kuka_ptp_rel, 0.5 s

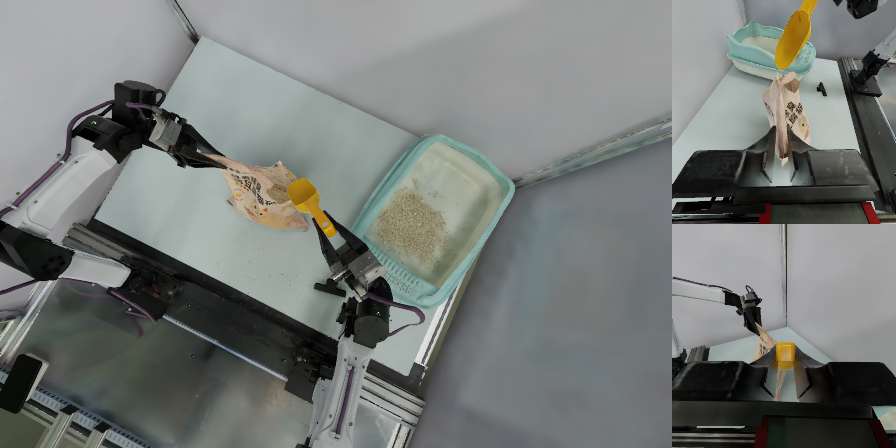R joints 6 81 49 61 -51 23, 364 -126 371, 47 83 31, 87 -49 1, 21. L joints 2 103 85 -36 77 51, 398 164 249, 17 -97 -17, -98 -18 5, 15. Camera 313 -176 907, 11 4 -99, 44 -90 1

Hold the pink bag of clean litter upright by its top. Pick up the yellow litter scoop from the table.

R: PTP_REL {A1 0.03, A2 -0.06, A3 -0.15, A4 0.02, A5 0.02, A6 -0.03}
R: GRIP(0.0)
L: PTP_REL {A1 0.05, A2 0.02, A3 -0.07, A4 0.07, A5 -0.17, A6 -0.06}
L: GRIP(0.0)
